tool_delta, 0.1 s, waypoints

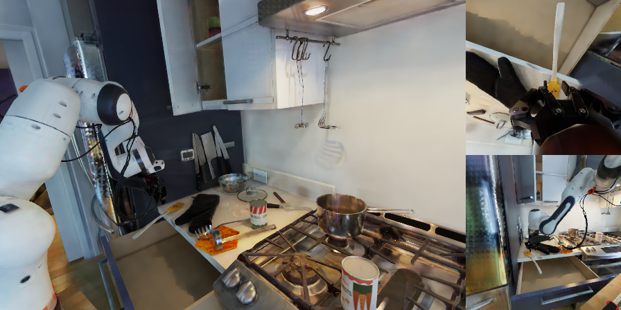R -401 462 1043, 16 97 19, -84 3 54, 42. Camera 552, -2 24 97, 100 8 0

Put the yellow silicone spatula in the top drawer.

R498512533496514498505
